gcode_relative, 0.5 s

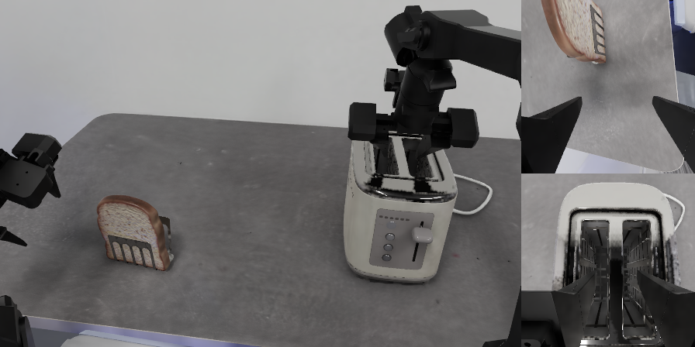R 392 -200 187, 44 1 -90, 0 -100 -1, 48. L 207 351 131, 37 -19 -91, -89 21 -41, 85. Camera -320 -71 547, 85 13 -50, 15 -99 0

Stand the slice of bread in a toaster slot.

T1 G91 G1 X-9.3 Y0.1 Z25.4 A-0.1 B0.0 C0.2 S60.4
T2 G91 G1 X0.0 Y0.0 Z0.0 A0.0 B0.0 C0.0 S85.6
